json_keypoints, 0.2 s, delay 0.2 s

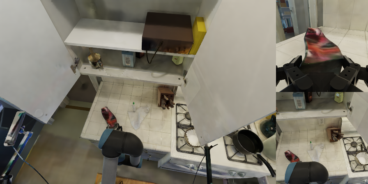R 499 233 45, 86 45 -24, 46 -89 0, 85. Camera 155 -43 1186, 53 8 -84, 15 -99 0
{"arm": {"points": [395.5, 178.6, 74.1, 474.5, 279.0, 45.2, 523.0, 186.1, 45.0]}}

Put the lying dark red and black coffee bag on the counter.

{"arm": {"points": [390.4, 177.4, 90.6, 469.3, 277.9, 61.5, 517.9, 184.8, 61.3]}}
